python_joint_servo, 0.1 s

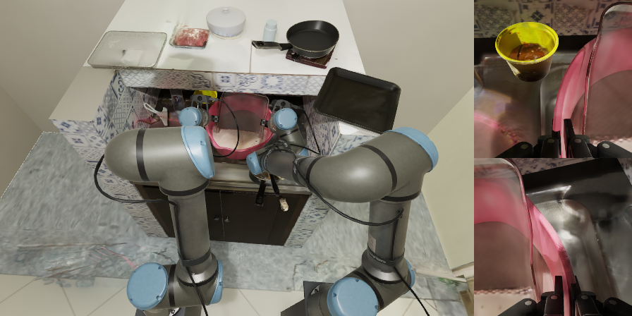R joints -58 -118 -107 -12 74 36, 704 -83 109, 60 3 -80, -11 -99 -12, 10. L joints -81 -118 -112 3 80 8, 724 215 121, 70 -8 -71, -7 -100 4, 7. Camera -106 32 1018, 57 3 -82, 7 -100 1
right.servo_j([-1.007, -2.064, -1.865, -0.216, 1.296, 0.624])
right.gripper.move(0.010)
left.servo_j([-1.410, -2.064, -1.955, 0.046, 1.398, 0.136])
left.gripper.move(0.007)

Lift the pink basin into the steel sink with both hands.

right.servo_j([-1.018, -2.089, -1.868, -0.178, 1.299, 0.616])
right.gripper.move(0.000)
left.servo_j([-1.419, -2.093, -1.946, 0.076, 1.404, 0.129])
left.gripper.move(0.000)
